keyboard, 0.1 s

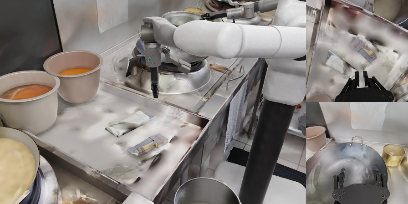R 288 529 1641, -94 24 24, 25 2 97, 70. L 13 613 948, 6 100 4, -9 4 -99, 11. Camera 875, 0 56 83, 100 0 0

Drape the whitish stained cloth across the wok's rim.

L> a5 f7 s4 q4 z13
